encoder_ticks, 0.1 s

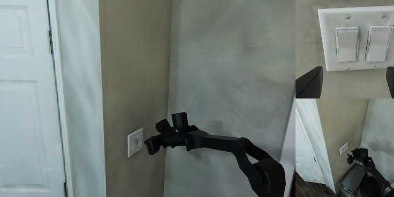R joints -5 115 96 -4 -21 -7, 598 10 237, 89 29 -36, 30 -95 -2, 49. Camera -43 465 642, 80 -55 -26, -56 -83 2
1990,3356,3143,2008,1805,1965,49

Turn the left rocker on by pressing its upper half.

2005,3417,3197,2025,1817,1974,8
